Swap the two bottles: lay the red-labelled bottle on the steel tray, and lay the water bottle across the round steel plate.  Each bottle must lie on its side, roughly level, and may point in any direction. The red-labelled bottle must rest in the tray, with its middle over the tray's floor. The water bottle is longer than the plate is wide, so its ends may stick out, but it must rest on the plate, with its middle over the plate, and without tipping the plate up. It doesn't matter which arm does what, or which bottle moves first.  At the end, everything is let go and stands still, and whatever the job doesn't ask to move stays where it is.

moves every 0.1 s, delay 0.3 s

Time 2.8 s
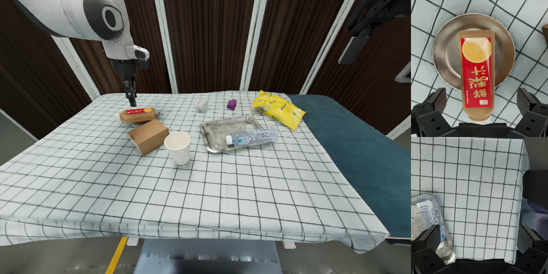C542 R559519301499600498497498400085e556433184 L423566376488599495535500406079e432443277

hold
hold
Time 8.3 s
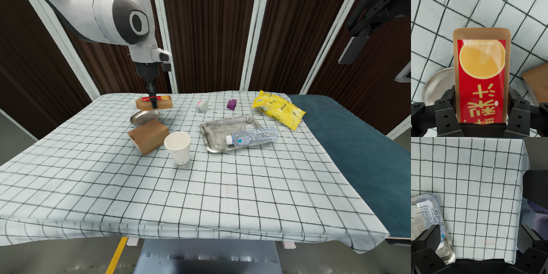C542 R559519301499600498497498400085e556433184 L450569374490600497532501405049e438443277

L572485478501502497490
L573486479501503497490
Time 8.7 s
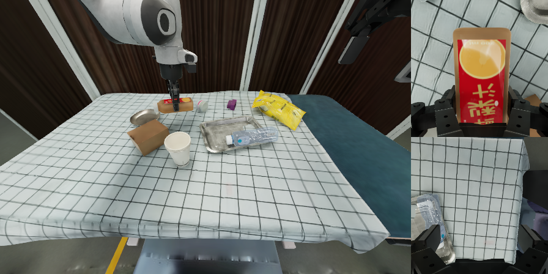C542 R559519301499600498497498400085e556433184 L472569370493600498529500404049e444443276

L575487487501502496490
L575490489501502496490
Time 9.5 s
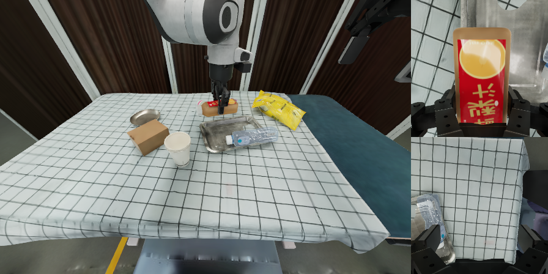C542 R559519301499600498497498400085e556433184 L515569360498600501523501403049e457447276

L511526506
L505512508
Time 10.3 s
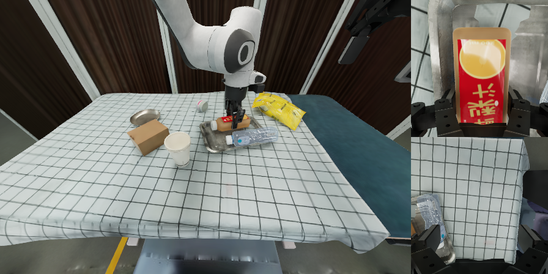C542 R559519301499600498497498400085e556433184 L525582359500600499523499403049e463456282

L498497496
L497499496
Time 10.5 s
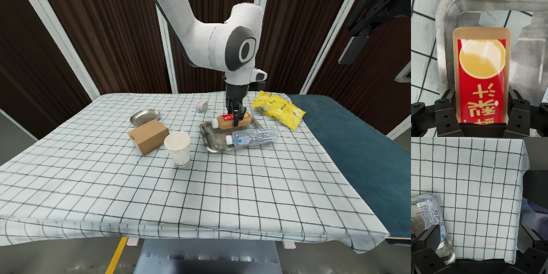C542 R559519301499600498497498400085e556433184 L526581360500600500523500403049e463456282

L496500496
L496500496
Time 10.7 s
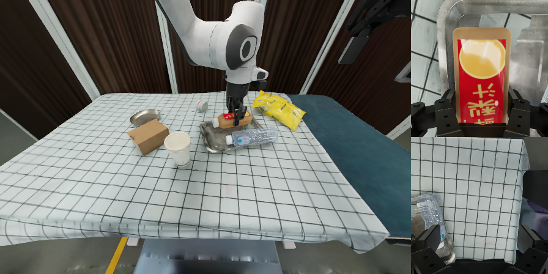C542 R559519301499600498497498400085e556433184 L526580360500600500522500403049e463456281

L497500497
L499500498
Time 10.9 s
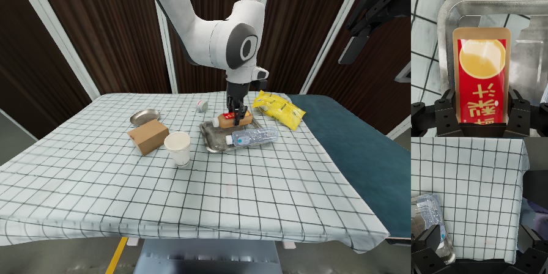C542 R559519301499600498497498400085e556433184 L526580360500600500522500403049e463455281

hold
hold
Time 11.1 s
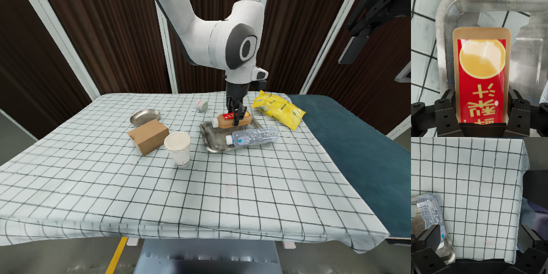C542 R559519301499600498497498400085e556433184 L525581359500600500522500403049e463455281

hold
hold
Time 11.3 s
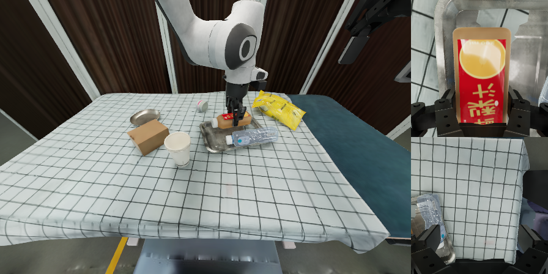C542 R559519301499600498497498400085e556433184 L525580359500600500522500403049e463455281

L501503499
L500506498500501500490
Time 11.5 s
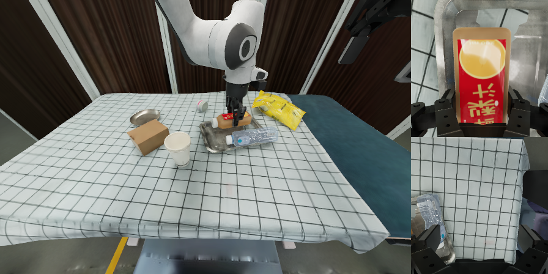C542 R559519301499600498497498400085e556433184 L525580359500600500522500403049e463455281

L500508497
L500509497
L500510498500502500490
L501511499
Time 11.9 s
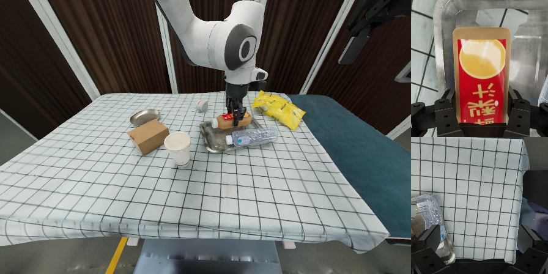C542 R559519301499600498497498400085e556433184 L525581359500600500522500403049e463455281

L501512499500503500490
L501511500
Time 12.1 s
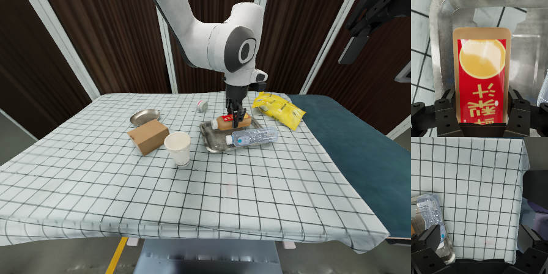C542 R559519301499600498497498400085e556433184 L525582358500600500522500402049e463455281

L502513501
L502514502
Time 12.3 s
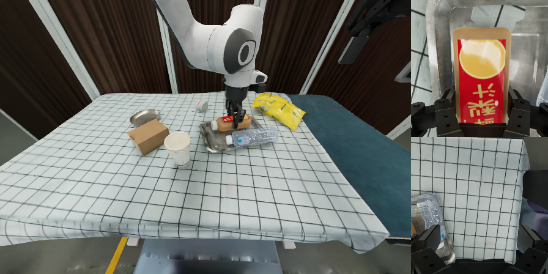C542 R559519301499600498497498400085e556433184 L525583357500600500522500402049e463455281

L502516503
L502516504
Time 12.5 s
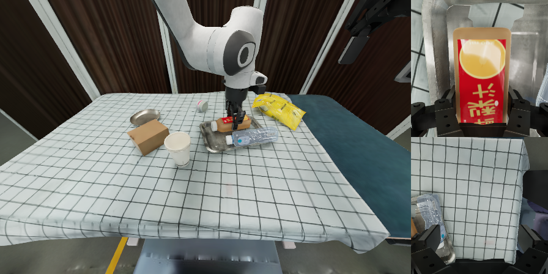C542 R559519301499600498497498400085e556433184 L525583357500600500521500402049e463455281

L502514504
L503511505
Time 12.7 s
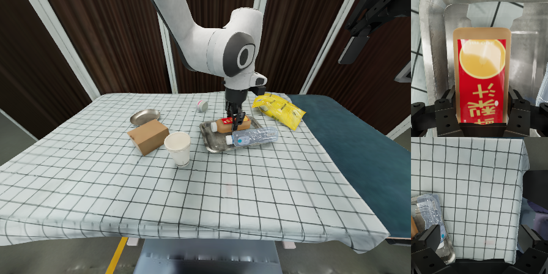C542 R559519301499600498497498400085e556433184 L524584356500600500521500402049e463455281

L503510505
L503510505
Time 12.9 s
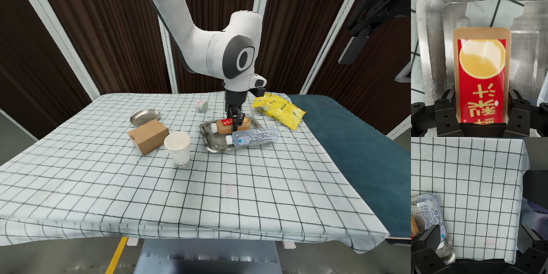C542 R559519301499600498497498400085e556433184 L524585356500600500521500402049e464455281

L503510505
L503510505
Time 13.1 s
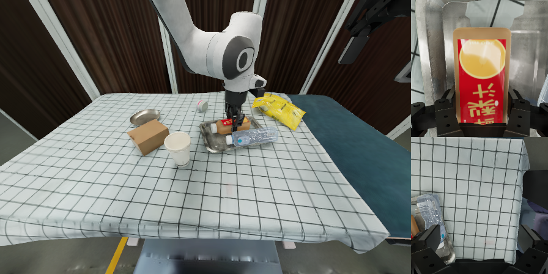C542 R559519301499600498497498400085e556433184 L524585356500600500521500402049e464456281

L503510505
L500500500500500500490
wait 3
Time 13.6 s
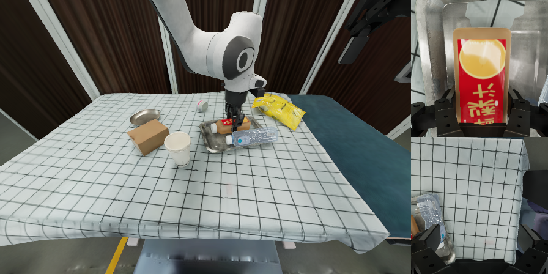C542 R559519301499600498497498400085e556433184 L525585357500600500520500402049e464456281

L500500500500500500519
L500500500500500500519
L500500500500500500519
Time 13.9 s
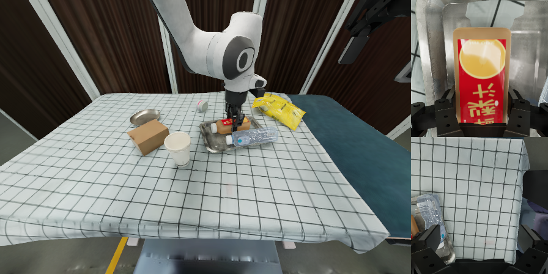C542 R559519301499600498497498400085e556433184 L525585357500600500520500402049e464456281

L500500499500500500513
hold
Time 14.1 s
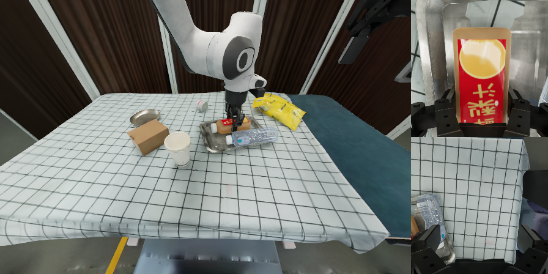C542 R559519301499600498497498400085e556433184 L525585357500600500520500402055e464456281

hold
hold
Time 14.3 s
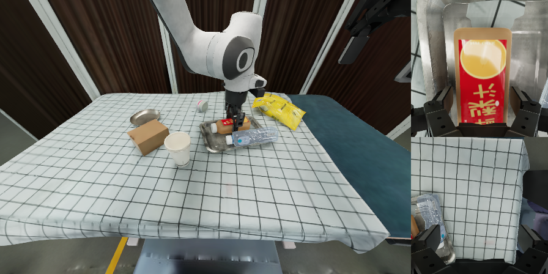C542 R559519301499600498497498400085e556433184 L525585357500600501520501402068e464456281

hold
hold
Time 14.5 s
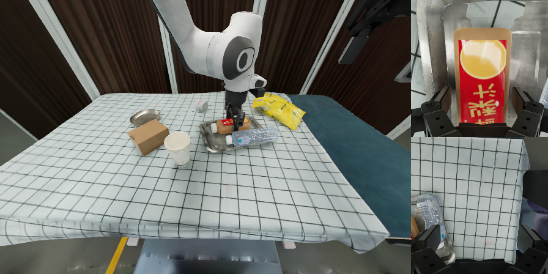C542 R559519301499600498497498400085e556433184 L525585357500600500520501402068e464456281

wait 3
L499491499
L499482500
L501467498498501499500
L503454495495502499500
L507450487489504497500
L513450482483507494500
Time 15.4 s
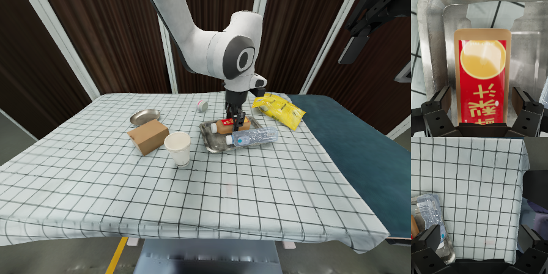C542 R559519301499600498497498400085e556433184 L525584357500600501520501402068e463455281

L519460476479509492500
L524471474478510491500
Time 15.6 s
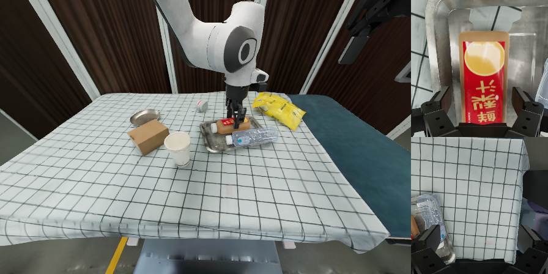C542 R559519301499600498497498400085e556433184 L526578357500600499519499402068e462453279

L528482472477510491500
L532489471477510491500
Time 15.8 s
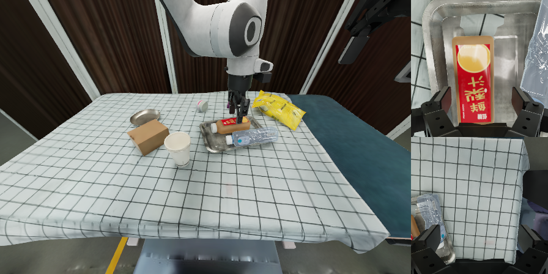C542 R559519301499600498497498400085e556433184 L528571353503600490515490402068e461451278

L532494475479509491500
L529497480481508492500
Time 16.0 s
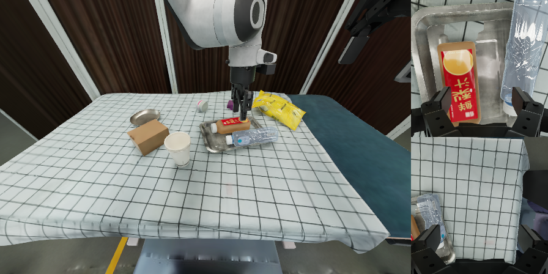C542 R559519301499600498497498400085e556433184 L530568349505598481510480402068e460451279

L521497489486505493500
L514496496490503495500
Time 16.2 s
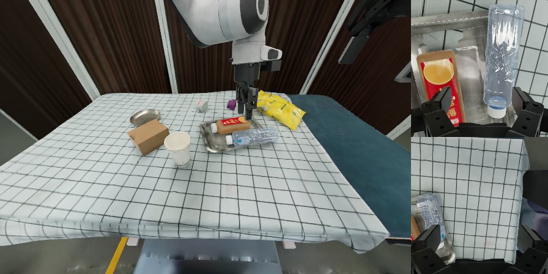C542 R559519301499600498497498400085e556433184 L534567344507596471505471404068e460453281

L509494499493501496500
L506492500494501496500
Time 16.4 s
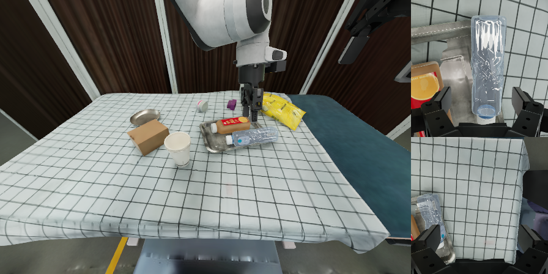C542 R559519301499600498497498400085e556433184 L537568342508593465501465406068e461456282

L506491499495501496500
L505491499495501496500
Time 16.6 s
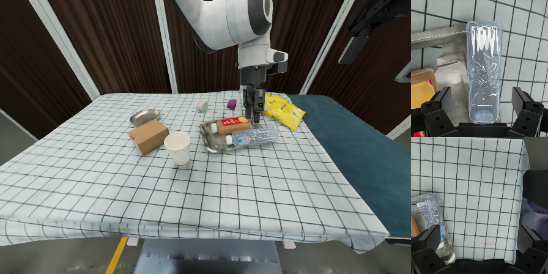C542 R559519301499600498497498400085e556433184 L538568342508593464501463407068e462457284

L504493499496501497500
L503497500
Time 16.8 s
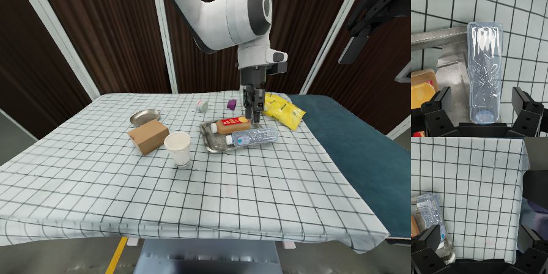C542 R559519301499600498497498400085e556433184 L538568342509592462500462407068e461457284

L502500500
L502501499
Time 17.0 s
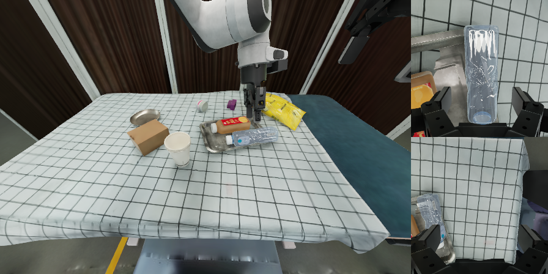C542 R559519301499600498497498400085e556433184 L539566342510591460499460408068e461458285

hold
hold
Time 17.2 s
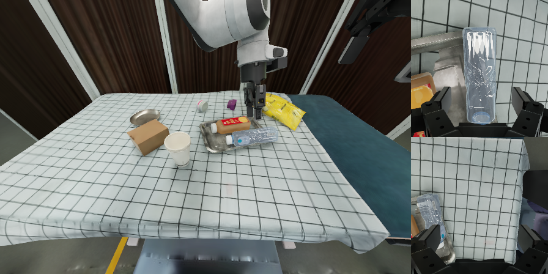C542 R559519301499600498497498400085e556433184 L539566342511591459498459409068e461458285

hold
hold
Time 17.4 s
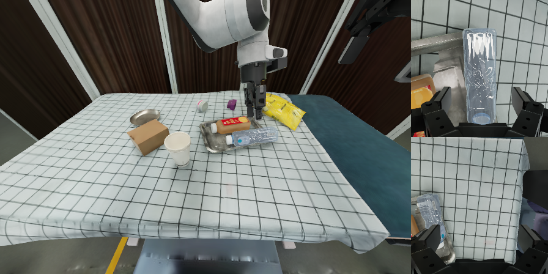C542 R559519301499600498497498400085e556433184 L540566342511590459498459409068e461459285

hold
hold
